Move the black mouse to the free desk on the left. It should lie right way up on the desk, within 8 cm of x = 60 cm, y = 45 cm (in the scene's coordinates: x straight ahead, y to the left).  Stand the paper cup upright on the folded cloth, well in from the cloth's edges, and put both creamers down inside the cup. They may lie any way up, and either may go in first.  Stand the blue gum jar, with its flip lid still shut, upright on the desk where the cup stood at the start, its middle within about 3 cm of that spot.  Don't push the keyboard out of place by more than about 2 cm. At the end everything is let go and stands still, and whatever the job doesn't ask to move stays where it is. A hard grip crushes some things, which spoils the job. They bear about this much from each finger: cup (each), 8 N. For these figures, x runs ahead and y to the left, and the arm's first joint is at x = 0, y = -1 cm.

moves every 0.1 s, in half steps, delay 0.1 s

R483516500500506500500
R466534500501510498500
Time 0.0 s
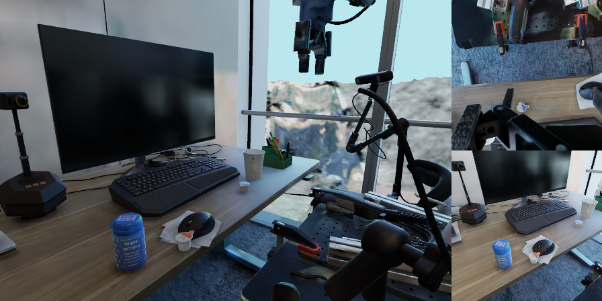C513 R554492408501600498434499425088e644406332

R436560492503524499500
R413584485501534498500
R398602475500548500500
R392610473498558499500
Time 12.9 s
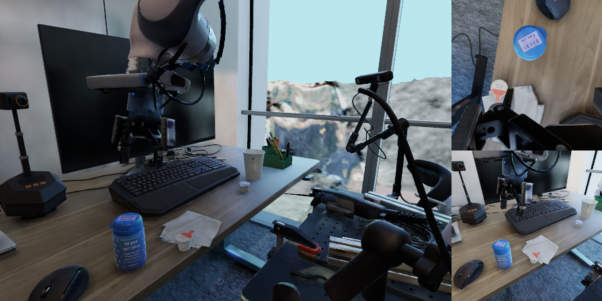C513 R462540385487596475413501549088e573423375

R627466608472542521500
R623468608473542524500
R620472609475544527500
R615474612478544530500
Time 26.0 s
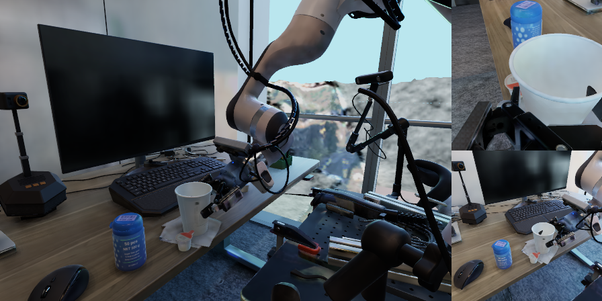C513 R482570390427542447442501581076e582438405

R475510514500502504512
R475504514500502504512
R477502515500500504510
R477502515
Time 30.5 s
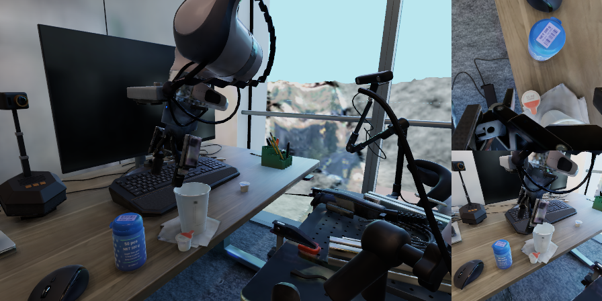C513 R469547372478596483436499577089e576417362

R429530457524502466500
R424532453526502467500
R426530458522502472500
R431528462517502479500
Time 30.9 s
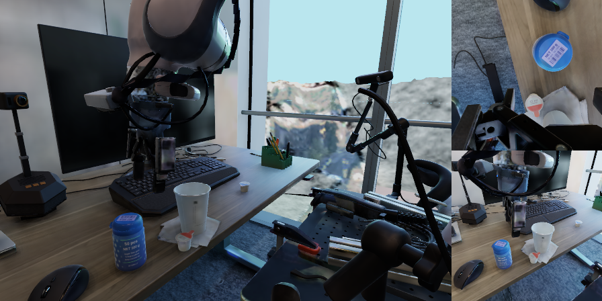C513 R461547364495600496435500576089e568422354

R449528478510502487500
R462528492506502491500
R476526501502502494500
R483524504
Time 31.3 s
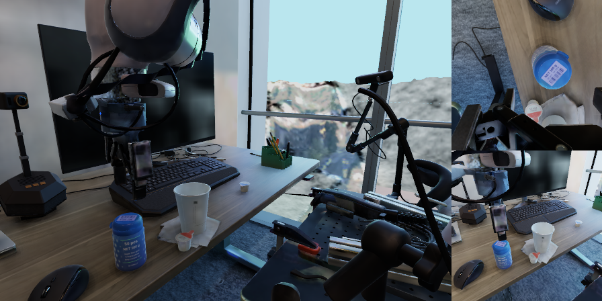C513 R458547362499600500436500576089e563426352

R487522501
R487522495
R490520494
R491516494
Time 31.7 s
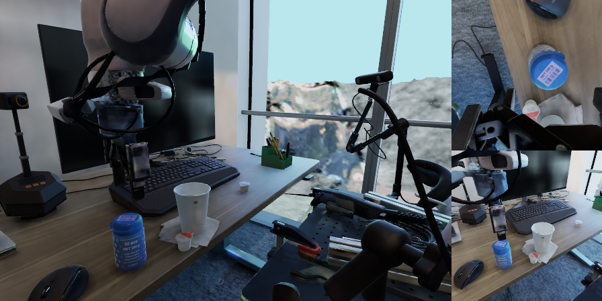C513 R457549363500600500436500577089e562427352

R494510493
R498502495
R499496497
R502494501
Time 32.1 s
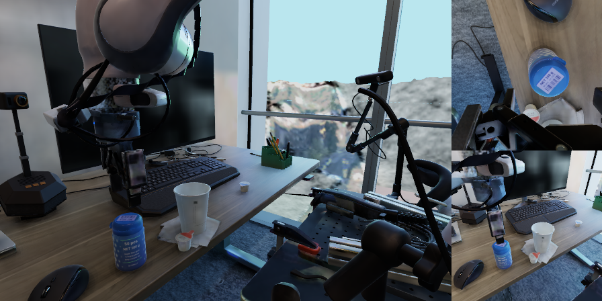C513 R455551362500600500436500577089e560429352

R504494501
R506496502
R506496502
R504496500
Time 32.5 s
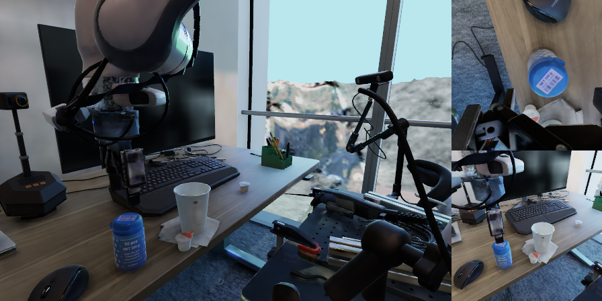C513 R455551362500600500436500577089e560429352

R504496500
R505496498
R505496498
R500514500
R493534502500496500500
R493562502
R493588502
R490594503
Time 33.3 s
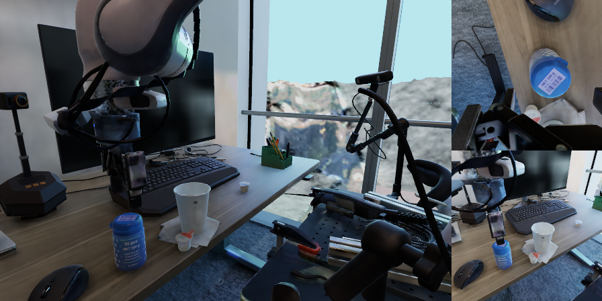C513 R456554362502600500436502577089e559431352

R490590503
R490574503500496504500
R490558503500496506500
R489538502500496506500
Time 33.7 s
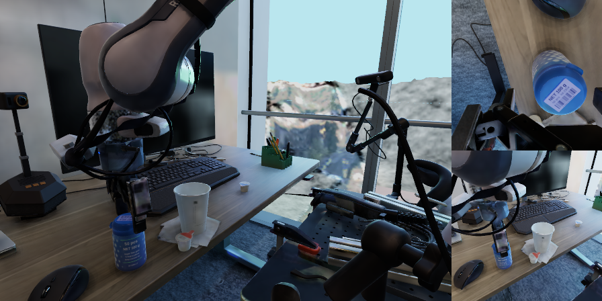C513 R457565362503600500436502577089e556435352

R489524502500496506500
R489516502500496504500
R489514502500496504500
R490514503
